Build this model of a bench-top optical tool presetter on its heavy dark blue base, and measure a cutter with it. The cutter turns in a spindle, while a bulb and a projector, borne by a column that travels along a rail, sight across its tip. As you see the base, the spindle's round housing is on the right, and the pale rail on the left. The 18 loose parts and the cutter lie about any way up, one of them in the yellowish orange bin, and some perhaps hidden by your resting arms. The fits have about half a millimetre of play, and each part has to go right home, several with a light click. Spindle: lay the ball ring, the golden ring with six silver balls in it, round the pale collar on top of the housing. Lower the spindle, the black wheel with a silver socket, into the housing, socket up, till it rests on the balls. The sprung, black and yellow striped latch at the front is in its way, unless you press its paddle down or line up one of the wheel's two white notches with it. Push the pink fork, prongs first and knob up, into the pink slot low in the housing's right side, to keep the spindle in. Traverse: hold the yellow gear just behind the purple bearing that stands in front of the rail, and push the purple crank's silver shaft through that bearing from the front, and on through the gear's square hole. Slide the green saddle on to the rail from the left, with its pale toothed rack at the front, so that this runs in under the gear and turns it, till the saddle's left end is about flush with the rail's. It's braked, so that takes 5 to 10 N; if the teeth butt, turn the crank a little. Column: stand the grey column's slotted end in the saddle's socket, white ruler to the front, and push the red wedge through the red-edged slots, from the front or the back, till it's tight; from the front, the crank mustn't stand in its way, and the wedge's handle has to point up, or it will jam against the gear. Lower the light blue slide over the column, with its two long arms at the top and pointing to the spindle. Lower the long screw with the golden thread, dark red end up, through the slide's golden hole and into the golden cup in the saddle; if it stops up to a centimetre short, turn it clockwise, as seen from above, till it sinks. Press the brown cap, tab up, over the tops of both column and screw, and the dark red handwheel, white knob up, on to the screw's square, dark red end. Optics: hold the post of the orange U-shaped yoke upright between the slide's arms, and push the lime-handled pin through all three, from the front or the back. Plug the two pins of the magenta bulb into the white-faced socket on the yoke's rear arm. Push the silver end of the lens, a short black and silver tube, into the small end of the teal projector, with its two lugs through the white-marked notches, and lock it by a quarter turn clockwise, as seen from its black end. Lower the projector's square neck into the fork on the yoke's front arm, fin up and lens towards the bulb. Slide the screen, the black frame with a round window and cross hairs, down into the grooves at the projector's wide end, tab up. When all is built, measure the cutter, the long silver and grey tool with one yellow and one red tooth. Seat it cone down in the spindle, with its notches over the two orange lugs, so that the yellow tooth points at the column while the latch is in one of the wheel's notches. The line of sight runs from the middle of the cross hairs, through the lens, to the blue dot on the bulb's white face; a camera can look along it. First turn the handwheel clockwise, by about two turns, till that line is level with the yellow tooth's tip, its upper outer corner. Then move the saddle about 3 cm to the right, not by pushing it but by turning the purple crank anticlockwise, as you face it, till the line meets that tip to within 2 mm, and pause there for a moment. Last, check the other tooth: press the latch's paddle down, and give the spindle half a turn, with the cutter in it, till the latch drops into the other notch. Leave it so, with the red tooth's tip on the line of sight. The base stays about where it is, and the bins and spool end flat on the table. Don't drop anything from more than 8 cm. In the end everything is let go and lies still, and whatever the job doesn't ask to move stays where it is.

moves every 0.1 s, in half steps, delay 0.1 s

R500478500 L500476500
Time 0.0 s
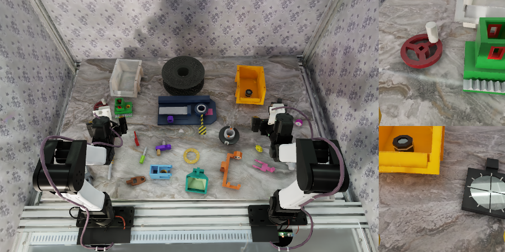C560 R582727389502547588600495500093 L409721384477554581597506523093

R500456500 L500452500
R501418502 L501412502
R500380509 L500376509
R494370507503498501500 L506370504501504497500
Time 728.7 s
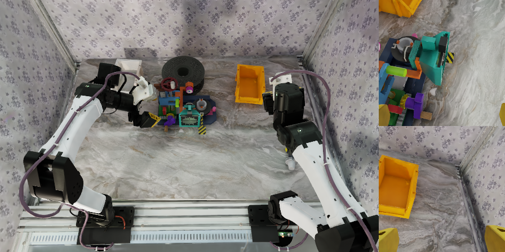C560 R582668376527540587591460490064 L469677371575565514521497402080

R540546449475500507500
R553552438473504508500
R542544448477504508500
R530560445476502509500
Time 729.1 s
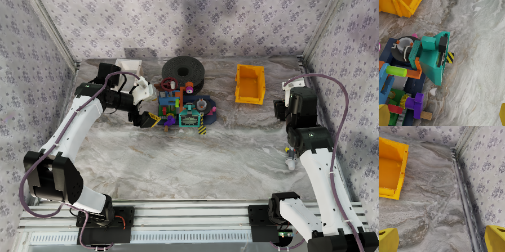C560 R590671369529548583592462490064 L469677371575565514521497402080

R525574440473502512500
R534584430469504514500
R526568442475504512500
R516570442476502515500
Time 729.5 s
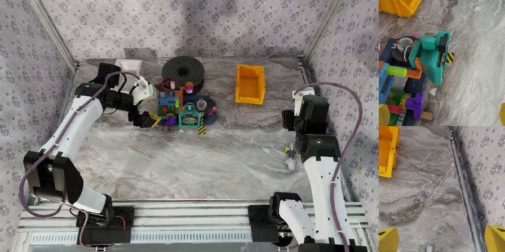C560 R596679361529557577593466489064 L469677371575565514521497402080

R509578439478502519500
R515590427475506522500
R508572441480504518500
R498574444480502520500
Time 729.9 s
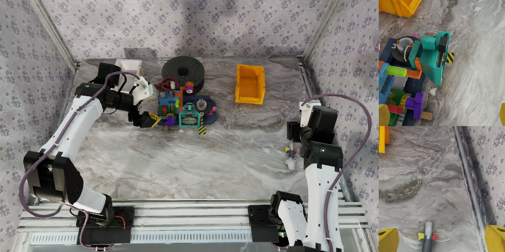C560 R599687352528565571595472488064 L469677371575565514521497402080

R493580442482502524500
R495592432479506527500
R495574445484504523500
R484576450485502525500
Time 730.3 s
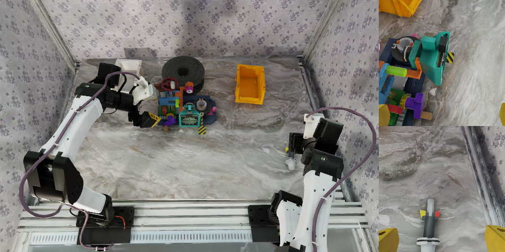C560 R601696344525571566597480485064 L469677371575565514521497402080

R479584448486504528500
R479596439485508531500
R480576452487504526500
R478578466491502524500
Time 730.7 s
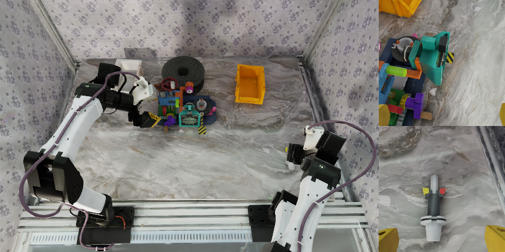C560 R600707336521576562597489480064 L469677371575565514521497402080

R478582477495500522500
R482580480496502520500
R489562496500500513500
R496546511504498505500
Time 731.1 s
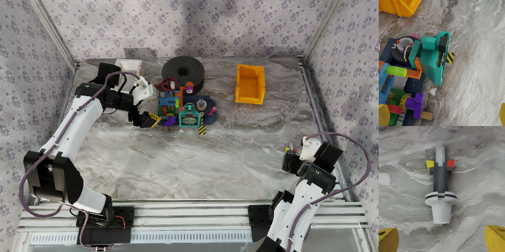C560 R597719332515580558598497479064 L469677371575565514521497402080

R500532513
R501530511
R503528512
R501534511
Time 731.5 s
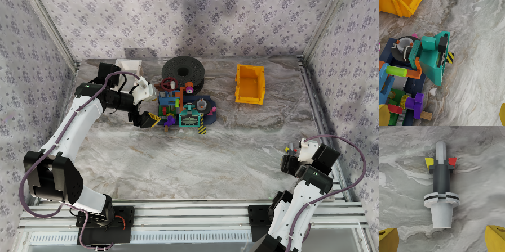C560 R598722334516579559598496479064 L469677371575565514521497402080

R500534509
R497524508
R496524506
R498526505
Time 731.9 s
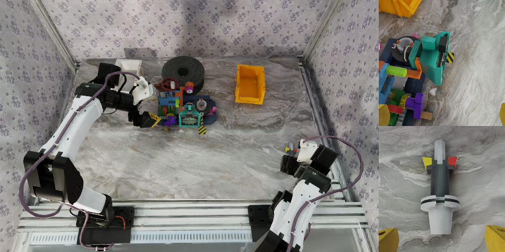C560 R598724335515579560598496480064 L469677371575565514521497402080

R497526503
R497528503
R498528505
R496526502
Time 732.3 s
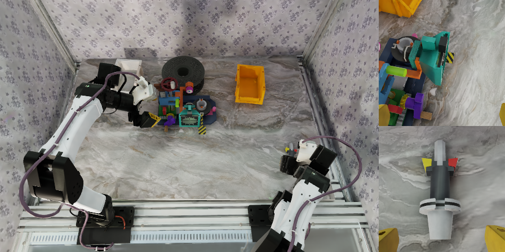C560 R599726335515579560598496480064 L469677371575565514521497402080

R496522502
R496516500
R496516500
R495516498499502507500
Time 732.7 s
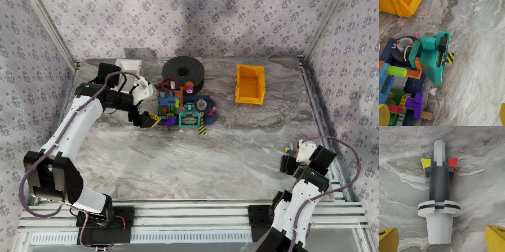C560 R599727336515579560598496481064 L469677371575565514521497402080

R495518498499502507500
R495514498498502505500
R496508500
hold
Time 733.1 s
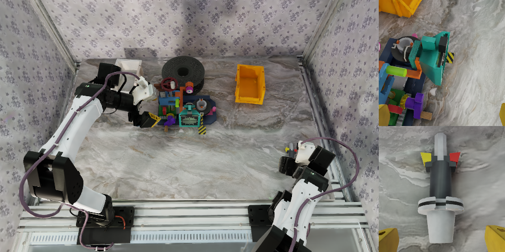C560 R598729335514580559598497480064 L469677371575565514521497402080

hold
hold
hold
R500518509501500502500
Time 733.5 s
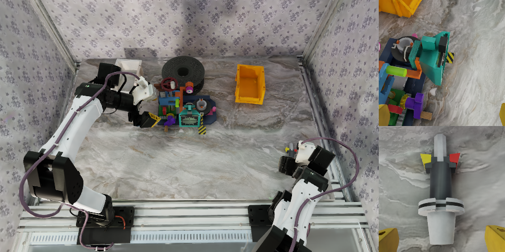C560 R598729335514579559598498479064 L469677371575565514521497402080

R504532518500498504500
R504532518
R508522523
R510512526507500497500
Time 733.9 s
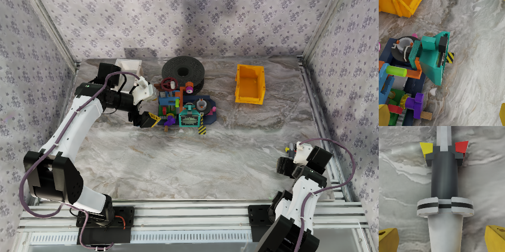C560 R598736336510582556598501480064 L469677371575565514521497402080

R510510526507500497500
R512506521506502495500
R510508517505502496500
R511506515505502496500
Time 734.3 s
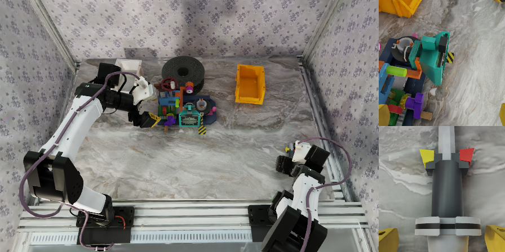C560 R598738339510581558598502481064 L469677371575565514521497402080

R511508515
R511504510
R511506510
R510508508
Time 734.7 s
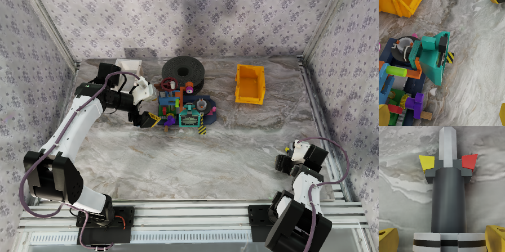C560 R598740341510580559598502481064 L469677371575565514521497402080

R510504507
R508504503
R505504498
R506504495
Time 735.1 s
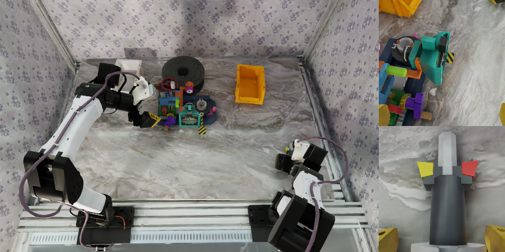C560 R599740343510579560598502481064 L469677371575565514521497402080

R506504493
R506504493497502497500
R506504493497502497500
R506504493
R504504494
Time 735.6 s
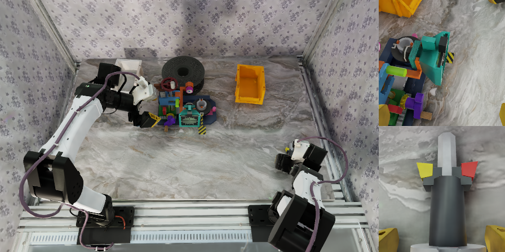C560 R599740343511579560598501481064 L469677371575565514521497402080

R502504495
R502504495
R500502496
R500502496
R498502496
R498502496
R498502496
R498502496
R499502498
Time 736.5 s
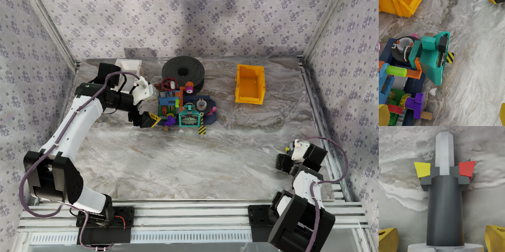C560 R599740342511579560598501481064 L469677371575565514521497402080

hold
hold
R499502498498502501486
R499502498498502501486
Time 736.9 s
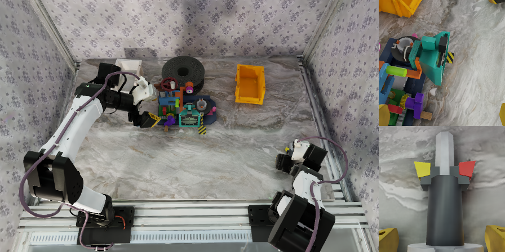C560 R599740342512579560598500481058 L469677371575565514521497402080

R497502499498500501492
R496502500
R496502500
hold
R497502499499500503481
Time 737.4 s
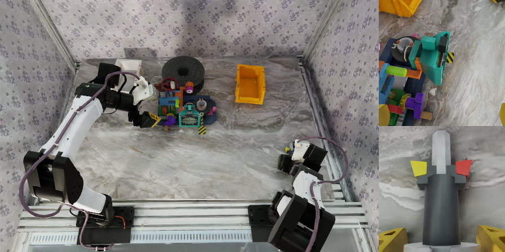C560 R600740342512580559598499480051 L469677371575565514521497402080

R497502499499500503481
R497502499499500503489
R497500499499500503490
R497500499501500502490
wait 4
R496502500
R496500500
hold
hold
hold
R498496501
R498492501
R498488501
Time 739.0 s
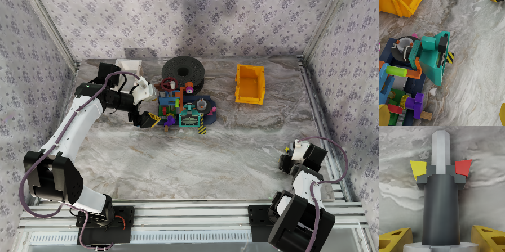C560 R600740342512580559598500480043 L469677371575565514521497402080

R501484502
R502478504
R505472506
R508462507
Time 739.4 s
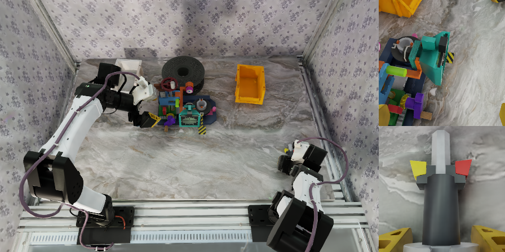C560 R598740340510581558598502480043 L469677371575565514521497402080

R511456510
R513440514504500494490
R518426520507500492490
R512406527514498487490
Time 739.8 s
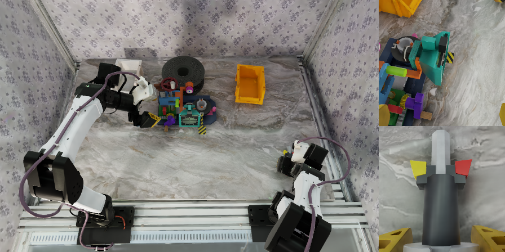C560 R596737338507584554598505480043 L469677371575565514521497402080

R505396526518496485490
R479400525521490484490
R456410524523486483490
R452426520523488483490
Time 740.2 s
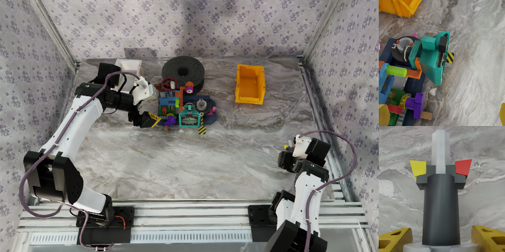C560 R591726340505580559599503487043 L469677371575565514521497402080

R455428518525492482490
R462426522528496480490
R461422526530498480490
R465420529534502482490
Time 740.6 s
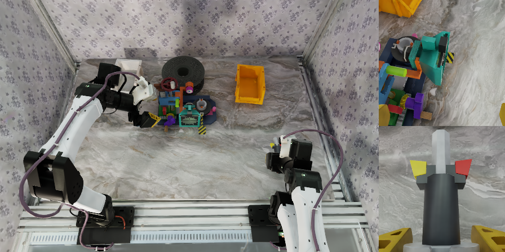C560 R578722340499577564600500502043 L469677371575565514521497402080

R471418533536506483490
R475416536540508486490
R469414538541508488490 L505504496486494498492
R464410541544508491490 L508508490473488495492
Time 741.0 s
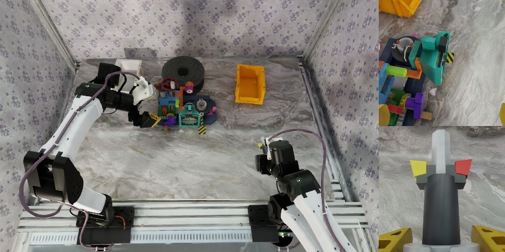C560 R569719340497574567599493512043 L469677371575565514521497402077

R453408541545506493490 L511510486464484492488
R445410543548506494490 L511514482458482490492
R452412544546508499490 L510516482461484491500
R445408547549508502490 L511518480461486491492
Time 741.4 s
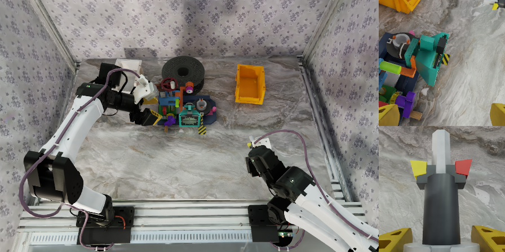C560 R560716340496570571596483522043 L469678371575565512529483406065

R431402551553506506490 L512518479461486491492
R410398550554498508490 L512520479459486492500
R403400548554496513490 L512520479458486490491
R401400547555496515490 L512520479458486490491
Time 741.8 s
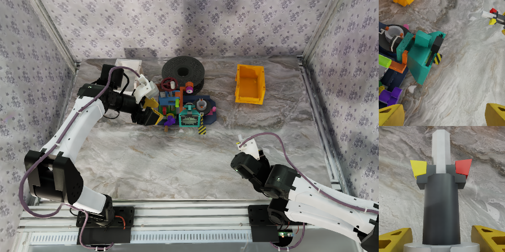C560 R550713342495563577592473528043 L470679369576564508535470411053

R395400545554496517490 L512522477458486490500
R390402543554494517490 L513520476458486490492
R387404541552492518490 L514518478458486490492
R394406537550490517490 L513516481460486490500
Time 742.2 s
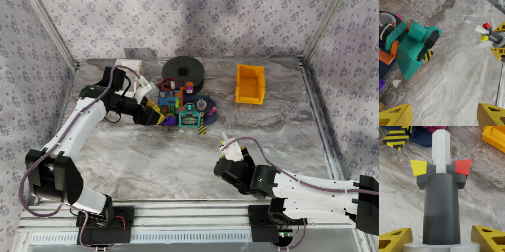C560 R536711344489554583587465534043 L471681367578562503540454421042

R390404535550490517490 L513516481460486490492
R387406532550488517490 L515518480457484489492
R401410530545492517490 L514514483465486490500
R401412528543492518490 L515512484462486489500
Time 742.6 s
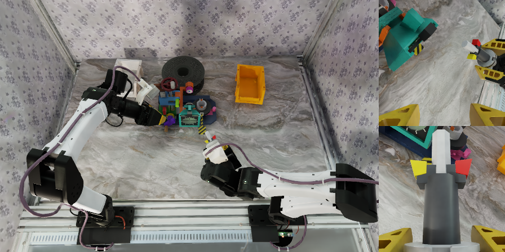C560 R523710347480546587581458540043 L472684365580560499545439434034

R398412527543490518490 L515510484462484489500
R412416525540494519490 L514508487469488490500
R418422522536494521490 L513510485469488490500
R424422521534496522490 L511504486471488489500
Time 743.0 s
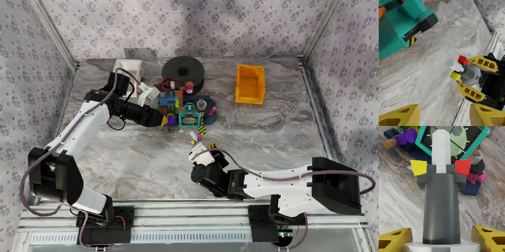C560 R512710348473539588576452544043 L473686363582557496547429448034

R425428519534498522490 L511506486471488489500
R437426516530500523490 L512502488478492490500
R450430516527504525490 L512500488478492490500
R462434517525506526490 L512498488481492491500
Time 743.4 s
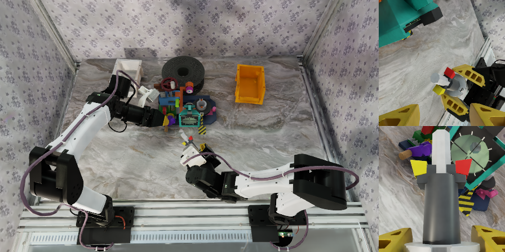C560 R505711349469535588572449546043 L474687362584554494548422460034

R468444517522508525490 L509500487481492491500
R472448515520508524490 L509500487481492491500
R477452513519508522490 L508496488485494491500
R482450513519508522490 L510496484480490489500
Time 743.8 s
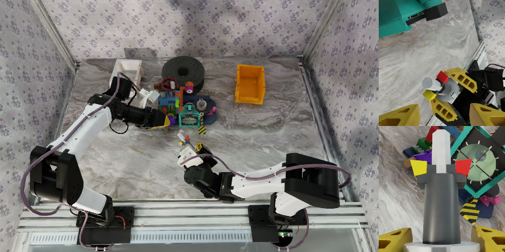C560 R503711350467532589573449546043 L475689361585552492548417471034

R485448511518510520490 L513498481473488488500
R490448511518510520490 L511496482475488489500
R492450510517510519490 L509486487487492491500
R492452510517510519490 L507480490496496491500
